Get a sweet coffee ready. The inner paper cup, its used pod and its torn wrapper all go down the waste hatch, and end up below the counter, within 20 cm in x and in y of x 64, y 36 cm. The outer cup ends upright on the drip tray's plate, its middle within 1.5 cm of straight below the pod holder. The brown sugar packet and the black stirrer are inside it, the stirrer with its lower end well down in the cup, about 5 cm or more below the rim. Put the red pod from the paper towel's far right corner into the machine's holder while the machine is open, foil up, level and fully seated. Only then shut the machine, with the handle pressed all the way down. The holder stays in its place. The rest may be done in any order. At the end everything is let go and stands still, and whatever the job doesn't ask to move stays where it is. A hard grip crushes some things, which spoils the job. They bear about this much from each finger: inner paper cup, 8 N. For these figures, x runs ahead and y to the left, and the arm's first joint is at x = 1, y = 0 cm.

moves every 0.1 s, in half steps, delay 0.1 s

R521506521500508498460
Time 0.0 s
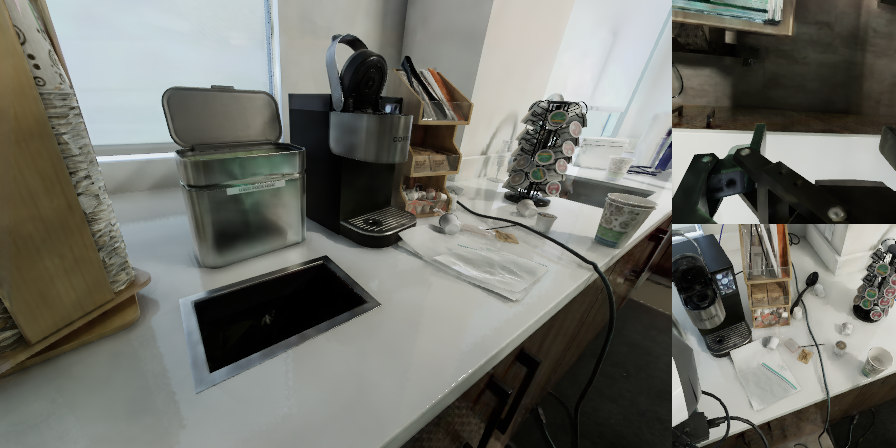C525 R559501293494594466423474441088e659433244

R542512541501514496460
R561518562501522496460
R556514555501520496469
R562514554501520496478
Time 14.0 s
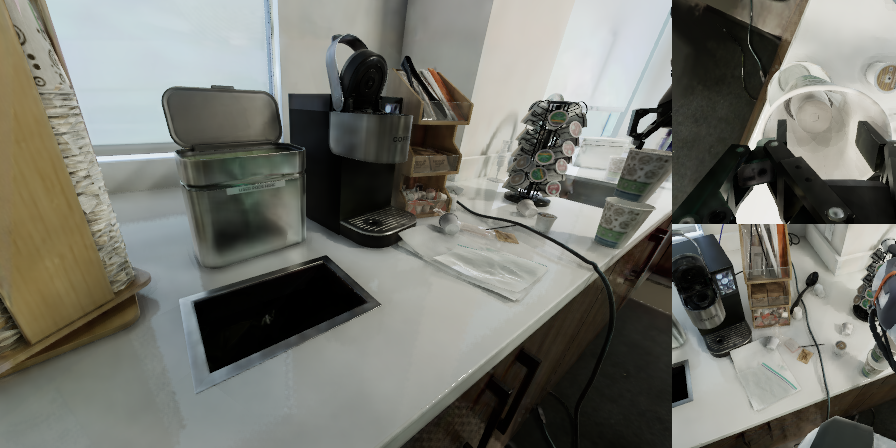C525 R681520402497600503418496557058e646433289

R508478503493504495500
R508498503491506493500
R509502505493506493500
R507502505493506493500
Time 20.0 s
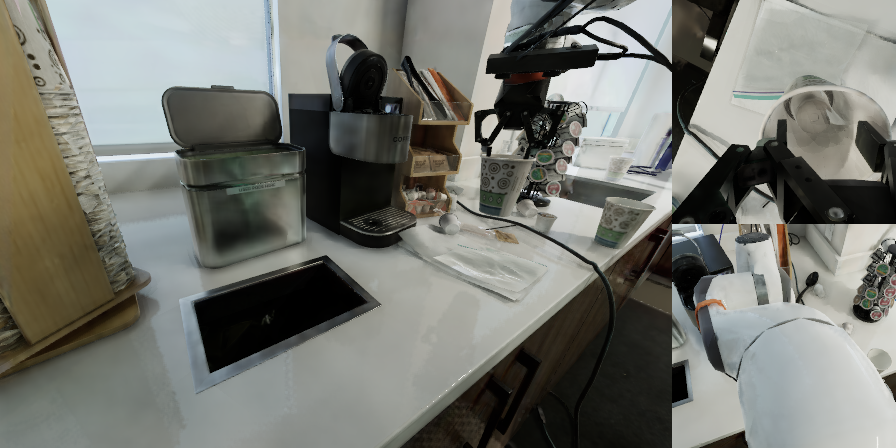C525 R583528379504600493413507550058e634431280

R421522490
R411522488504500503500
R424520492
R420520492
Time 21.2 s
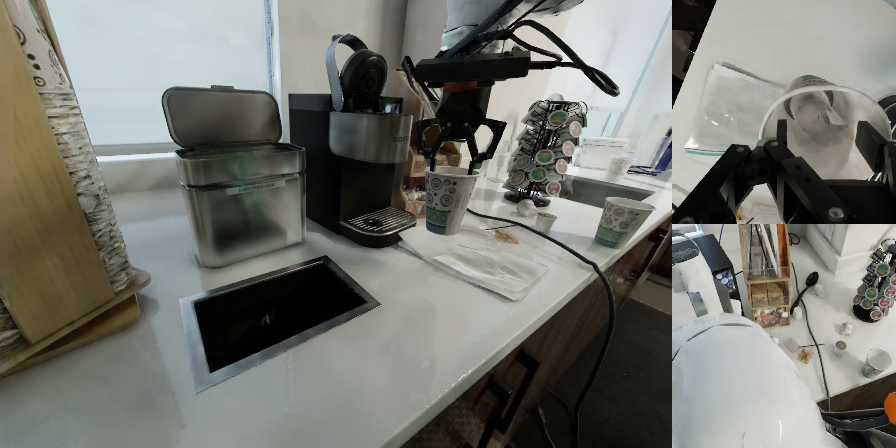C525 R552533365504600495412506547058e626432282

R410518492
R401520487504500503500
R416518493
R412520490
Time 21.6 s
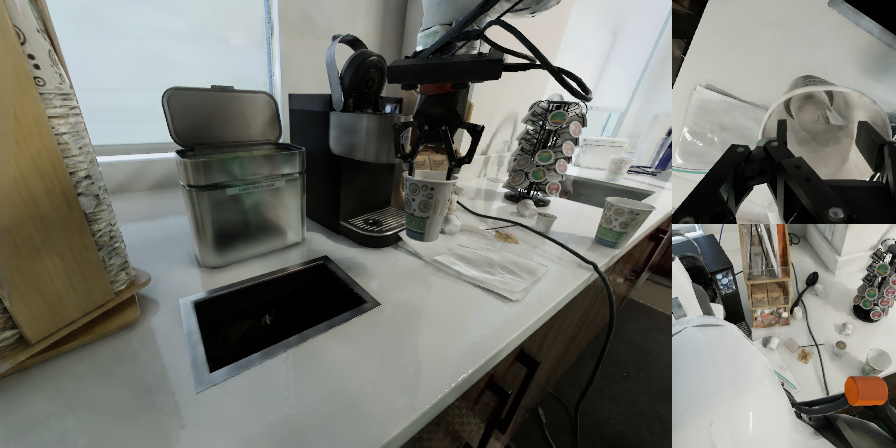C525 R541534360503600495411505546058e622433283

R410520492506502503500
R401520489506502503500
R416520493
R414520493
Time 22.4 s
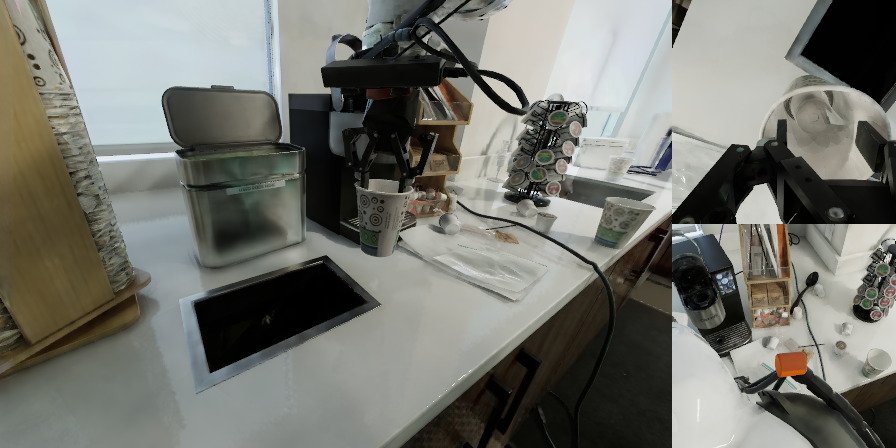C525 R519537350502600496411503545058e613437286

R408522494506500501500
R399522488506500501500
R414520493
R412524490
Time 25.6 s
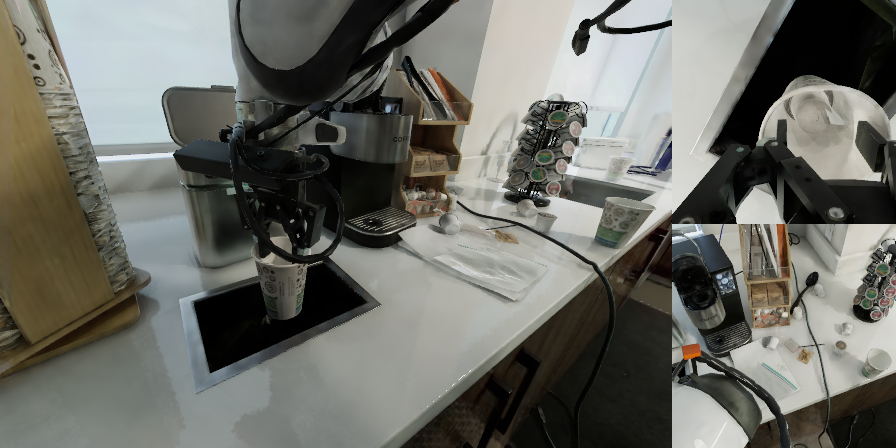C525 R482559337500600500410500544058e588456293

R505498497
R505498497
R505498497
R506498499
R506498499
R506498499
R506498499
R506498499
R506498499
R506498499
R506498499
R506498499
R506500499
R506500499
R506500499
R504500499
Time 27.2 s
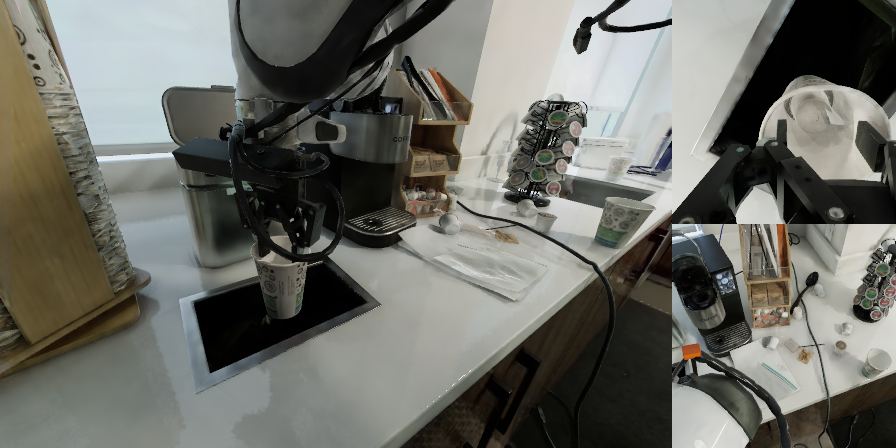C525 R482558337500600500410500544058e588455293

hold
hold
hold
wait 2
R500500500500500500490
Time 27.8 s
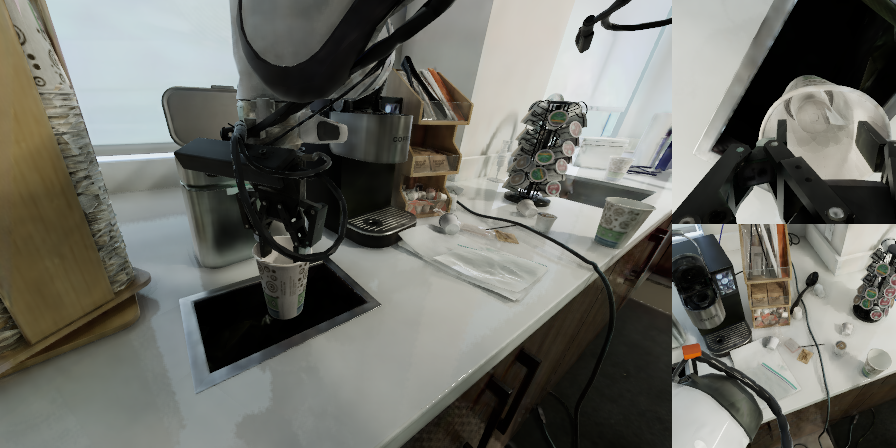C525 R482558336501600500410501544058e588455293

R500500500500500500490
R500500502500500500492
hold
R529474519498498502500
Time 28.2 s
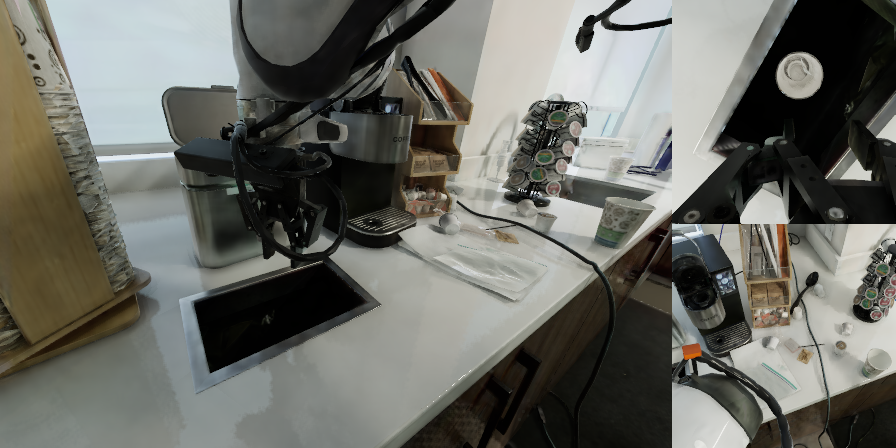C525 R482558336501600500410500544048e589455293

R562450534
R584452544497496504500
R597462541495494505500
R600480534495492505500
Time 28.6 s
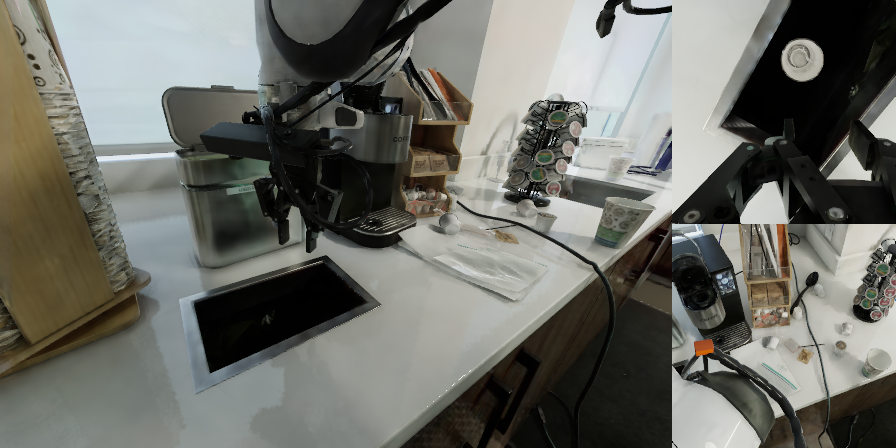C525 R490553342501600500410500544048e593451293

R574494520495492505500
R568500521497494508500
R565502522496494510500
R572502531496492512500
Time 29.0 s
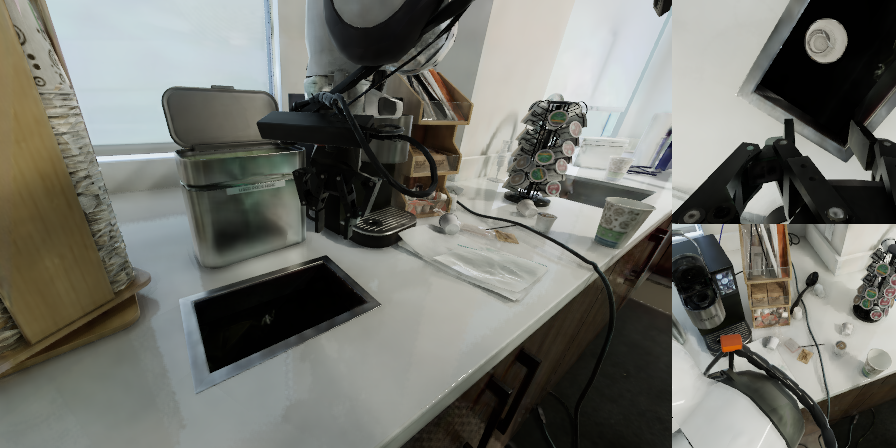C525 R503551347501600498409502542048e601445293

R557500527498494512500
R560498530498494512500
R562496530498494510500
R570496533498494512500
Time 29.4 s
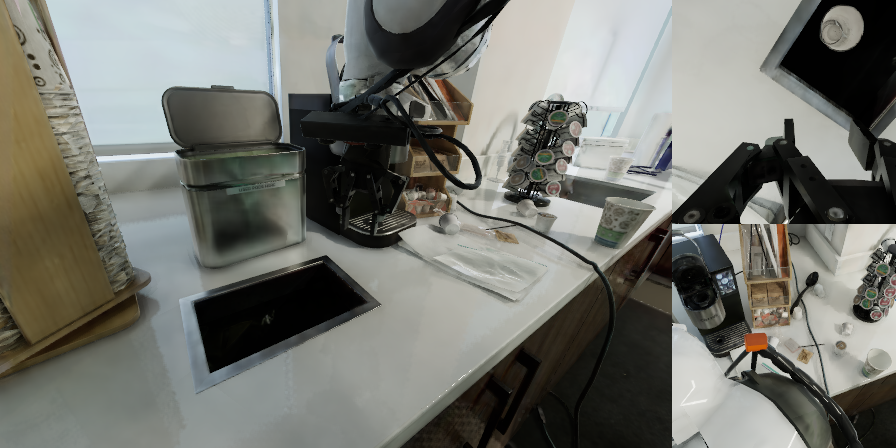C525 R514551352499600496408501540048e607441292

R554496529500494510500
R556496533500494512500
R559496536500494512500
R567498541500492512500
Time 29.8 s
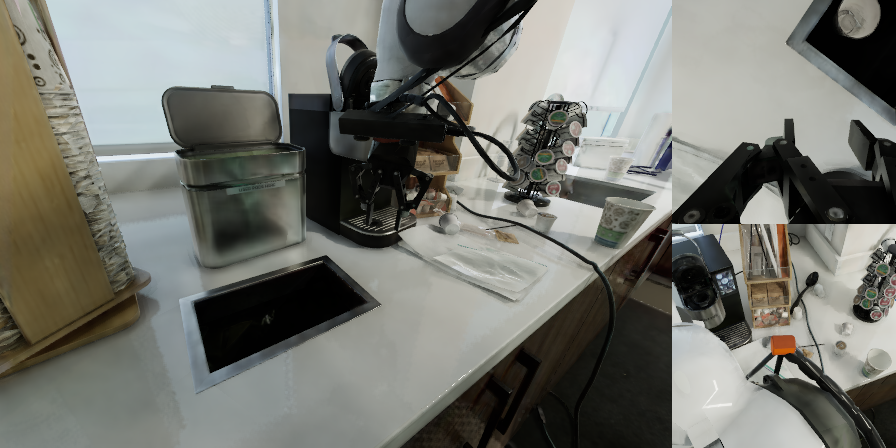C525 R525551356498600494407500538048e612439291

R553498535500494510500
R553498539500494512500
R554498541500494512500
R561500548500492514500
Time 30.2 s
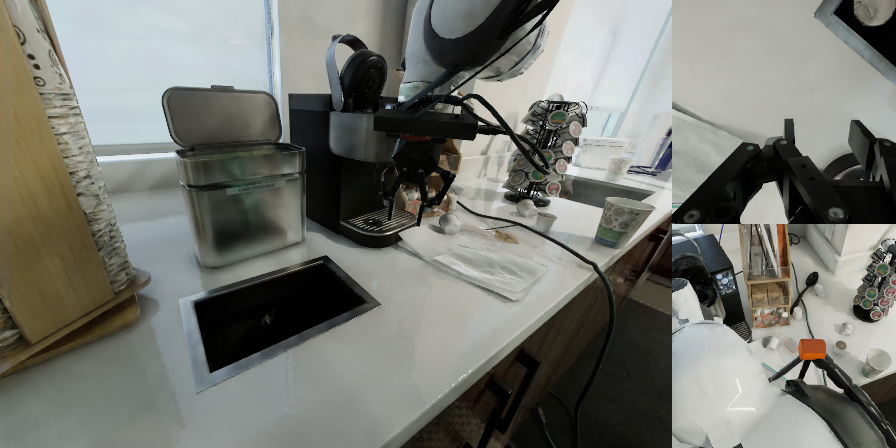C525 R535551362496600492407499536048e617437290

R548500542500494512500
R549500548502492512500
R549500552502492512500
R556502557502492514500
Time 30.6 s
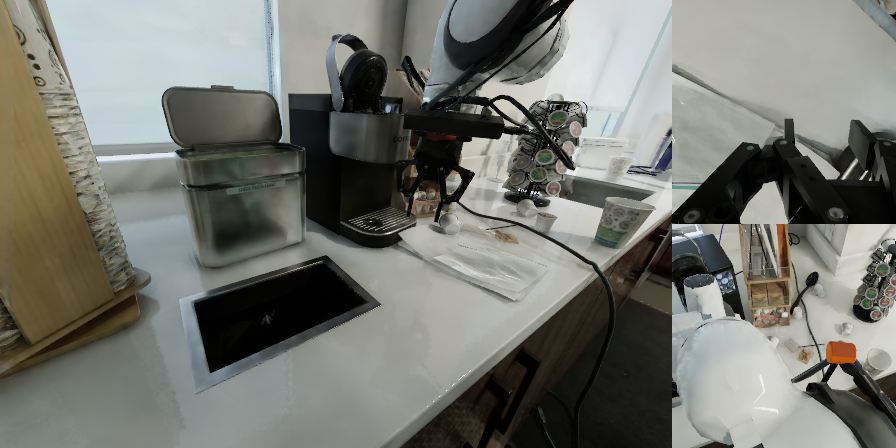C525 R545551368493599490406496533048e620436290

R543502549502494512500
R544504555502492512500
R543504559502490514500
R550506567500490514500
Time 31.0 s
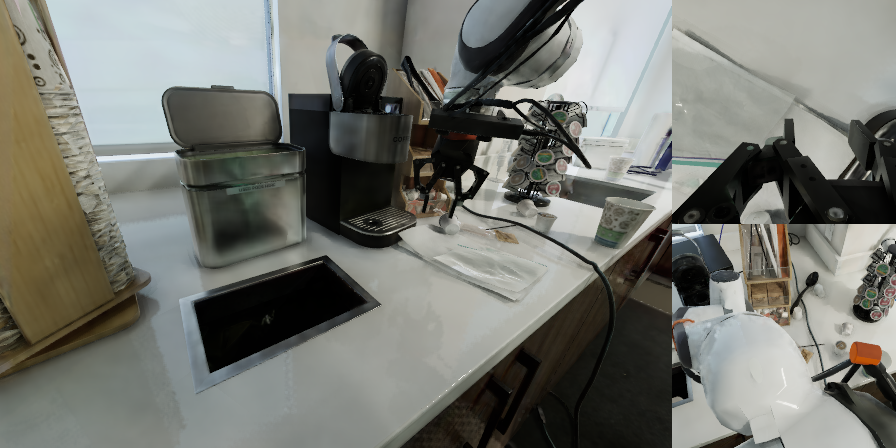C525 R555552375489599489405492530048e623436292

R539506559500492512500
R538510565500492512500
R536514570498490514500
R538516583498488516500
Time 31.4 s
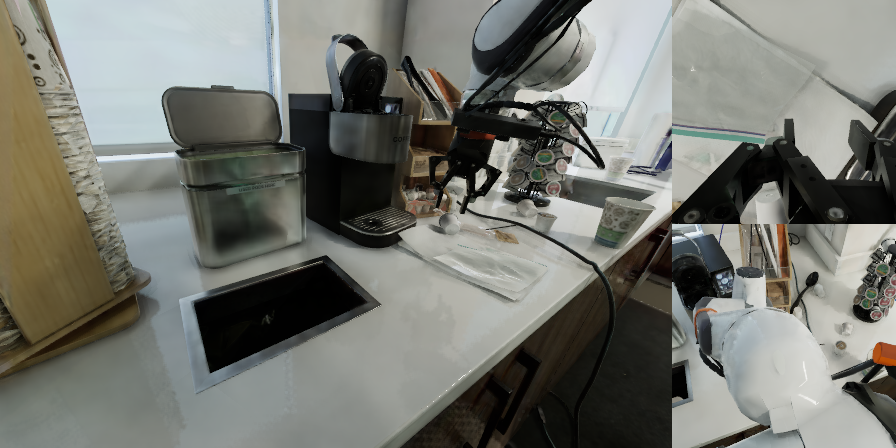C525 R564552382484598488404488527048e625436294

R527514575498490512500
R527516583498490514500
R525516587496488514500
R527518597496486515500
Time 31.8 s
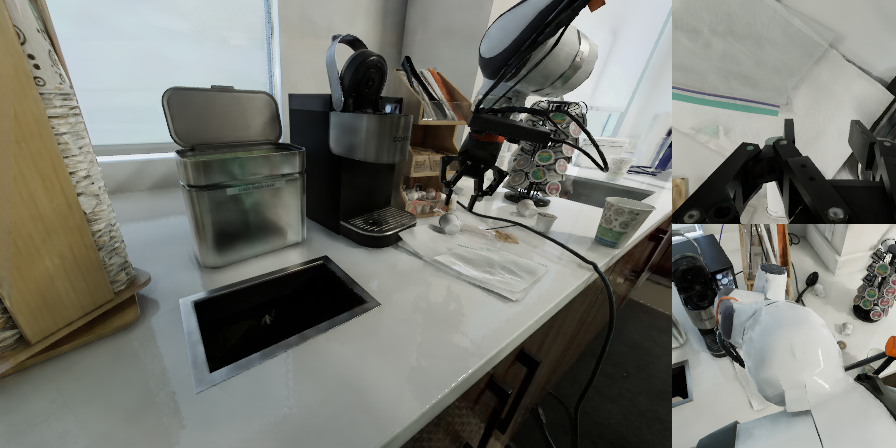C525 R571554390479597487404483523048e626438299

R521516584496488514500
R522520591498488514500
R524522595498488516500
R525522599498486516500
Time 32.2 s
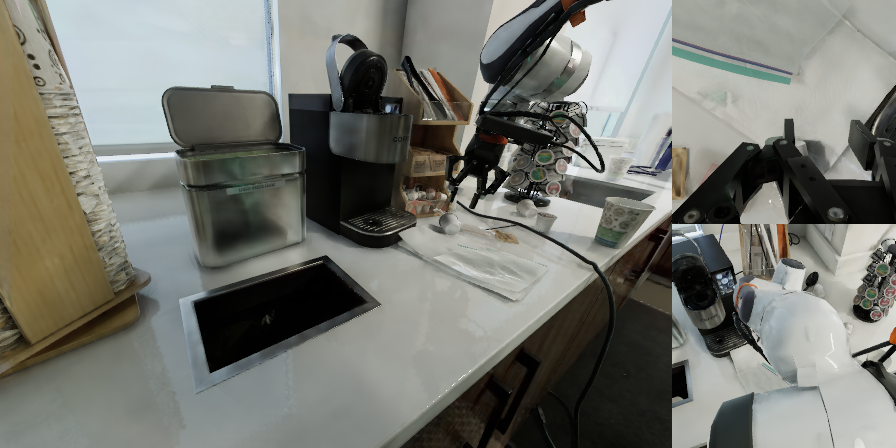C525 R577555398475596484404478519048e626442305

R521520588498488514500
R519520584498490512500
R512518577498490512500
R509516570498492512500
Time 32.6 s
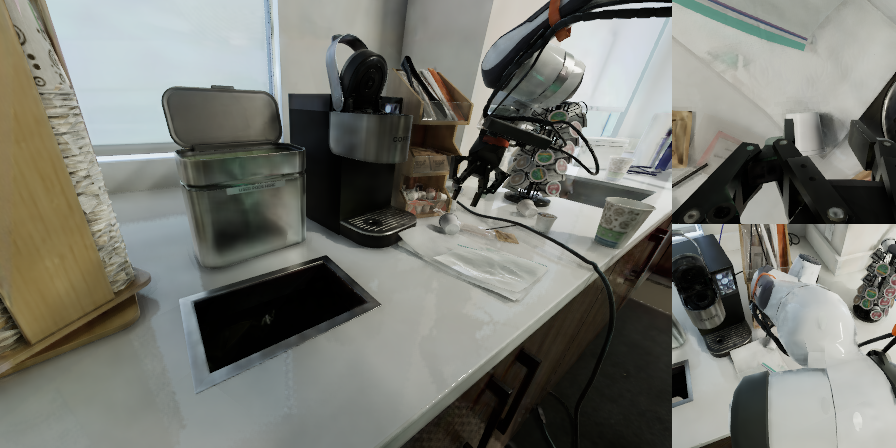C525 R582557407471594481405473515048e627446312

R506514566498492510500
R505514559501494508500
R502514553501494508500
R500514549501494508500
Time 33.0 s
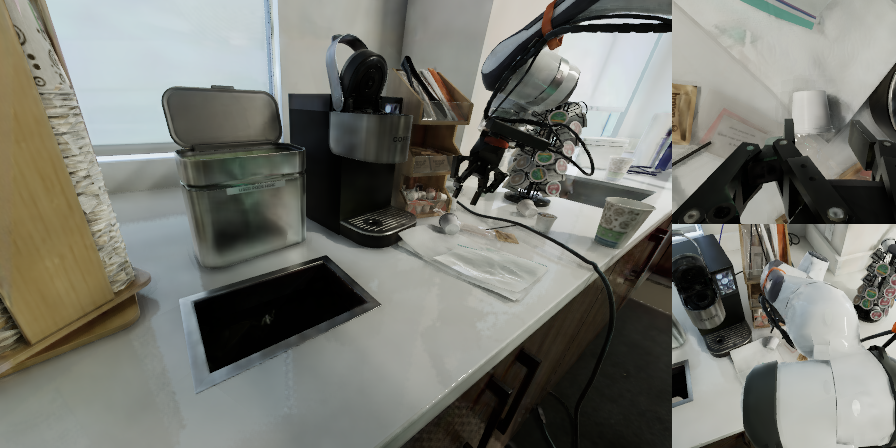C525 R585558413468593480405470512048e628451318

R499512544501494508500
R501512545501496506500
R501512543501496506500
R498510538501496506500
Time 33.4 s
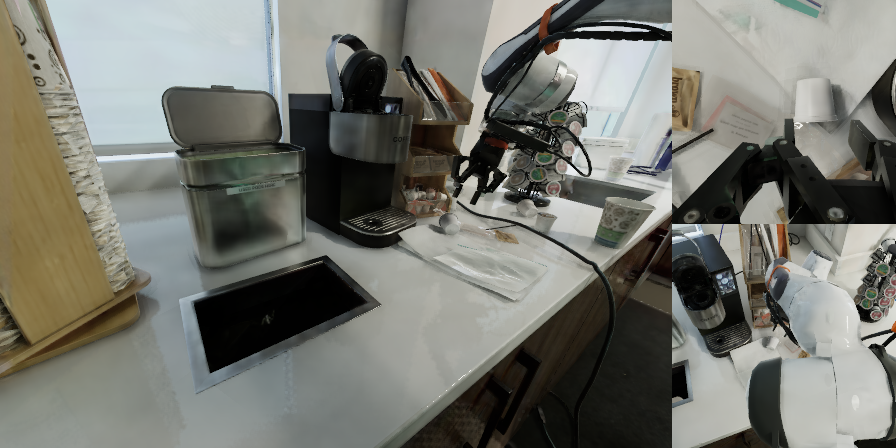C525 R587558416467592479406469511048e628453320

R495510534501496506500
R491510529
R490508525
R490508525
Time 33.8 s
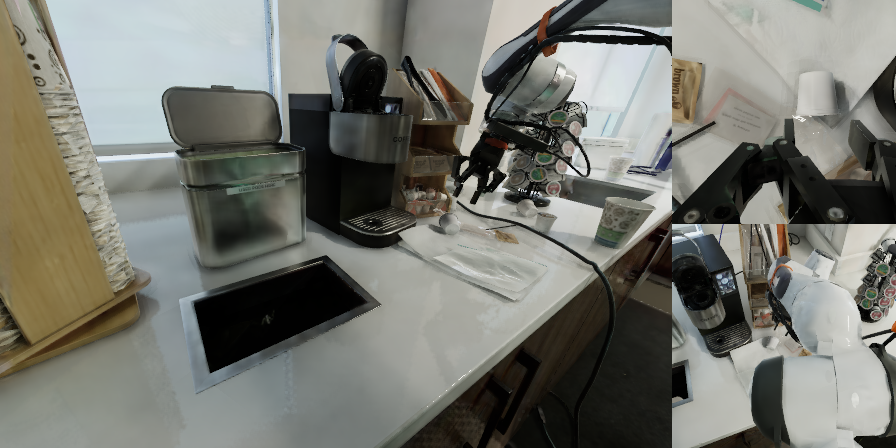C525 R587559417466592479406468510048e628454321

R490508523
R493508521
R495506517
R498502512
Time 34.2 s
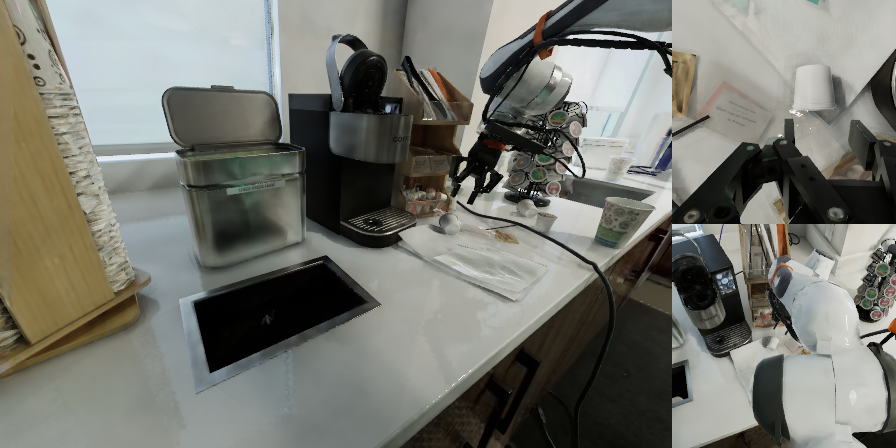C525 R586560419465591479406466509048e628456323

R499498506
hold
R501496496
R501498496
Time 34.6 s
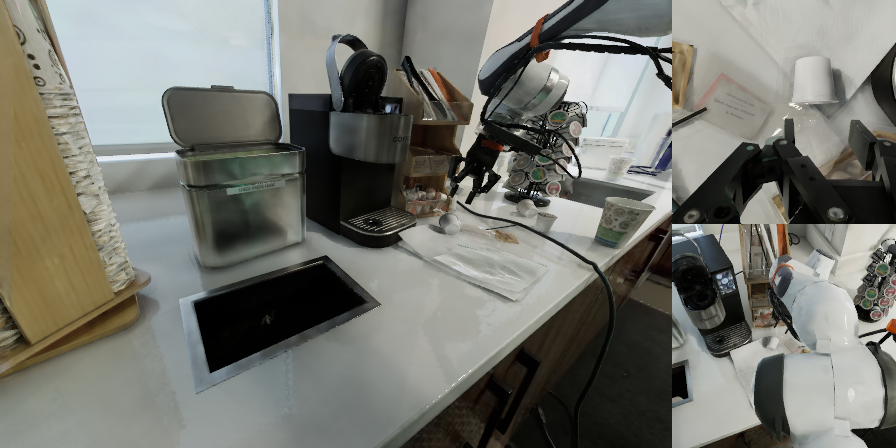C525 R586560421465591479406466509048e628457324

R501498494
R501498494
R501498494
R501498494
R501498494
R501498494
R501498494
R501500494
R501500494
R501498496
R501498496
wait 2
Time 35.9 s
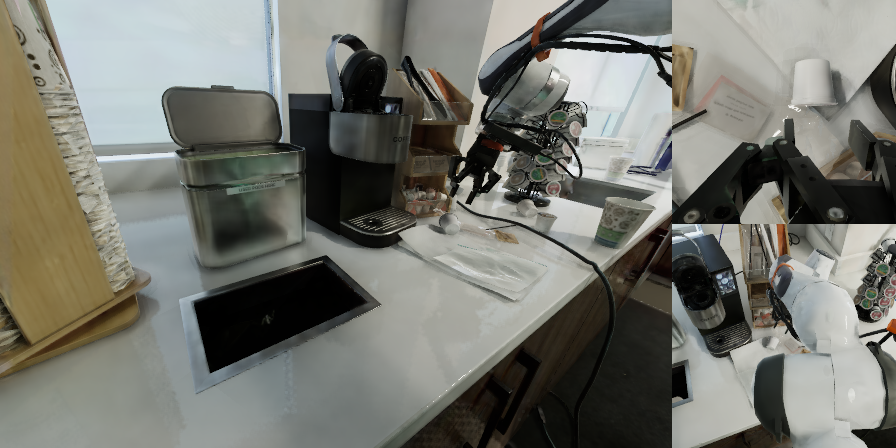C525 R586559420465591478406466509048e628457324

hold
hold
R501502504
R499502504
R486526498504500499521
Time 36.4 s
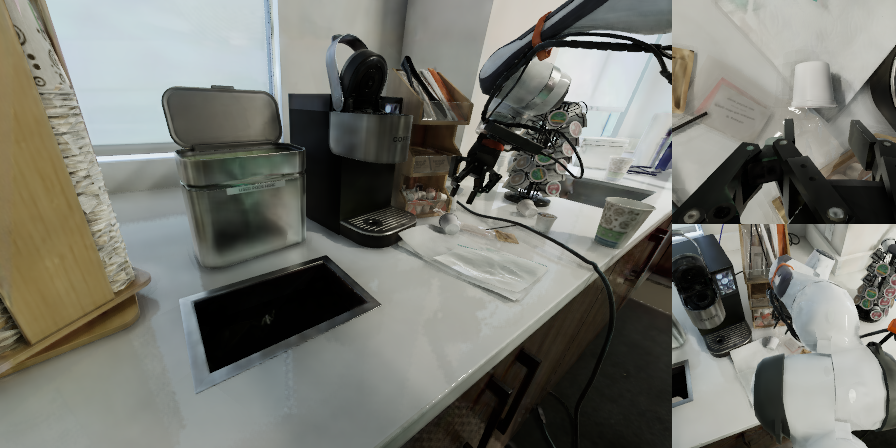C525 R586559419465591478406466509048e628456323

R477546492508500499521
R473552490510498498518
R474556488510498498509
R477548490508498499500
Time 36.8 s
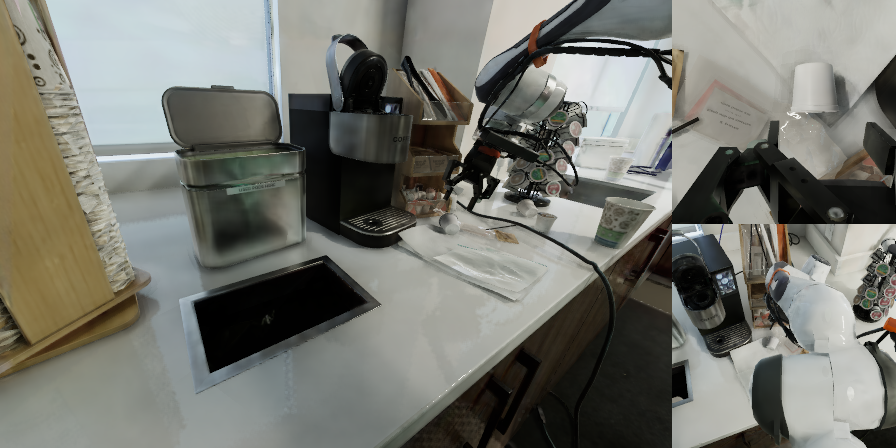C525 R584564418465592480406466509069e627456323

R481542495506498499500
R488530500
R490526502
R491526507
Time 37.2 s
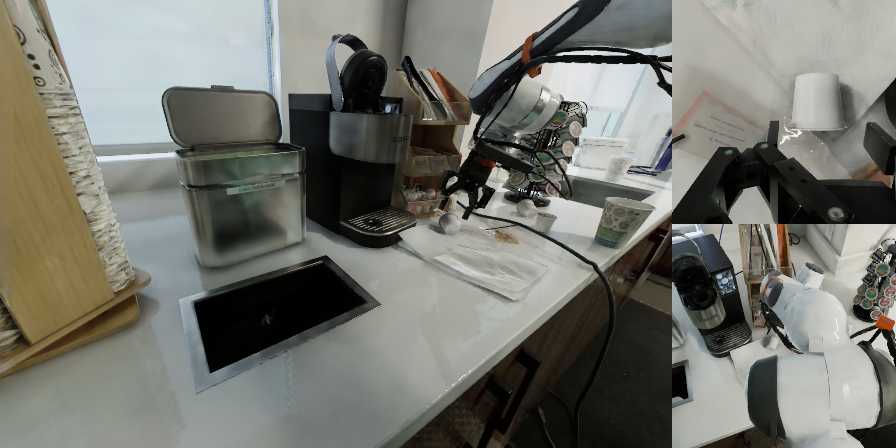C525 R581570416466592481406467508069e626456323

R489528506
R489530508
R487530508
R486532510
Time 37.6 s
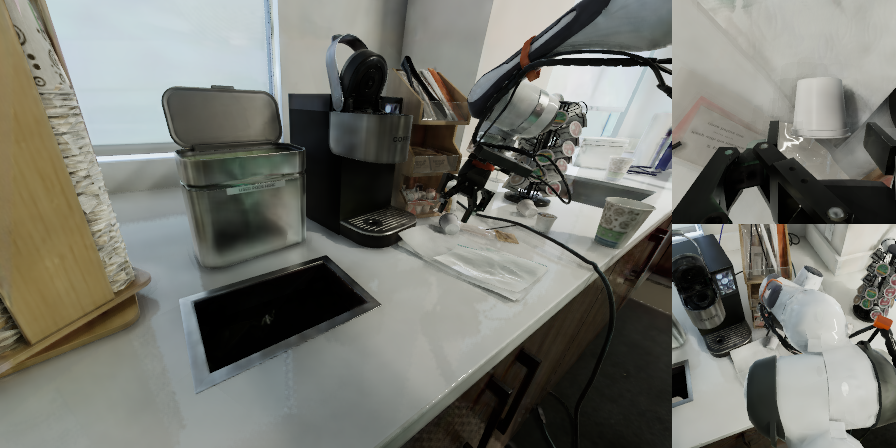C525 R581572415466592481406467508069e626457323

R488528510
R490524513
R492518513
R494514513
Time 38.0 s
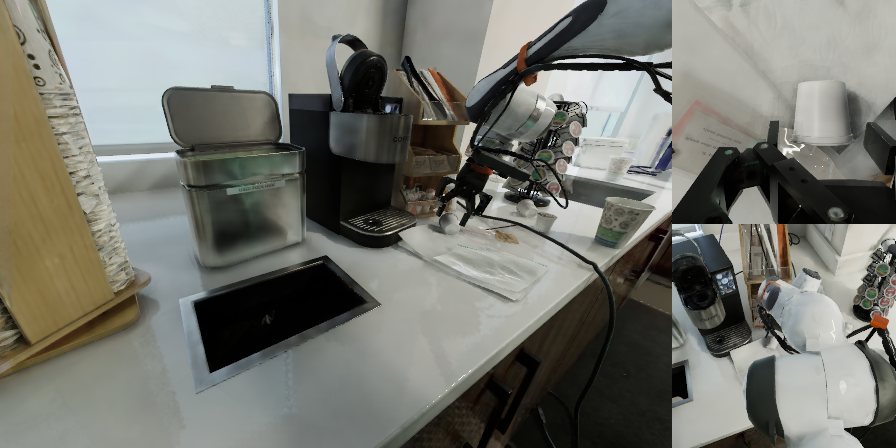C525 R580574415466592481406467508069e625457323

R494512513
R494512513
R494512511
R496510510
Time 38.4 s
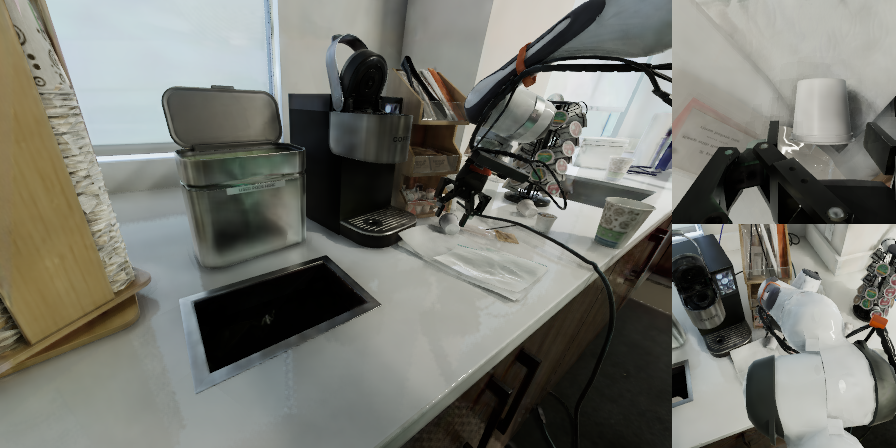C525 R579574415466592482406466507069e625458324

R499506508
R501502508
R501498508
R501496506
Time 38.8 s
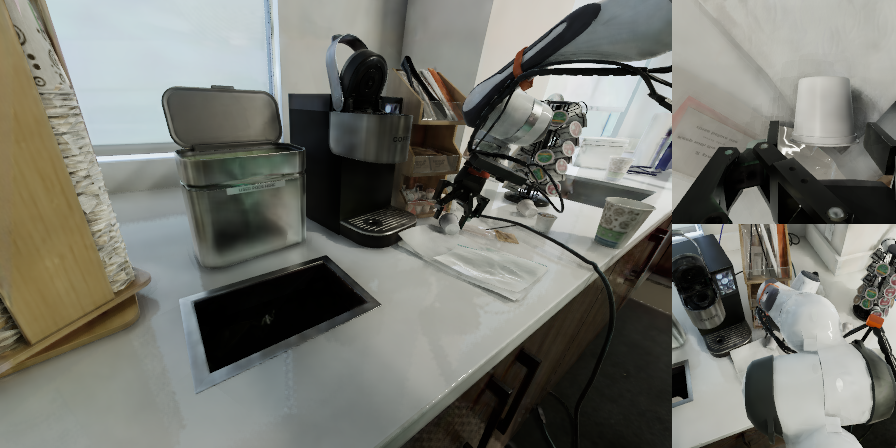C525 R579576416466592483406467507069e624458324

R499498504
hold
hold
hold
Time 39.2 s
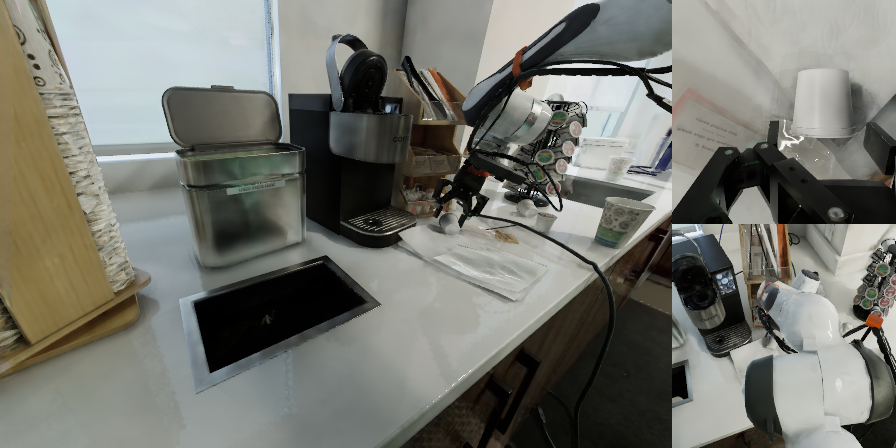C525 R579576417466593484406467506069e624459324

R501498496
R501498496
R501498496
R501498496
R501498496
R501498496
hold
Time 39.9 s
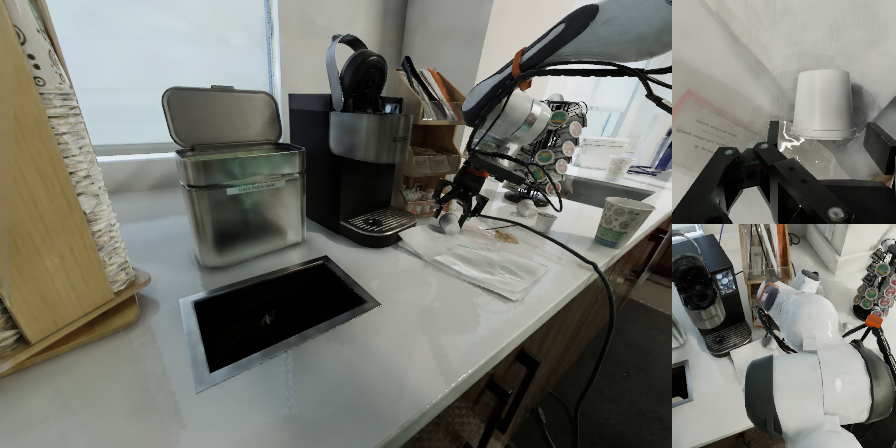C525 R579576416466592483406467506069e624459324

hold
hold
R500498500500500500466
R500498500500500500466
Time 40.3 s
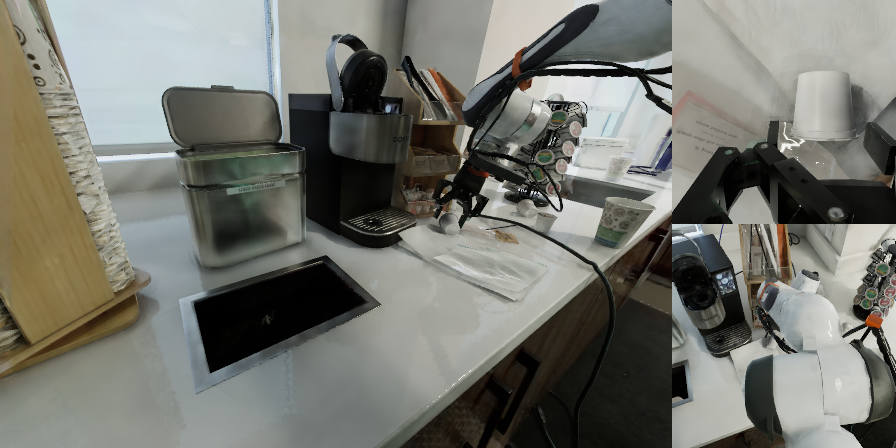C525 R579576416466592483406467506068e624459324

R500498500500500500469
R500498500500500500479
R500498498500500500488
R500500498500500500491
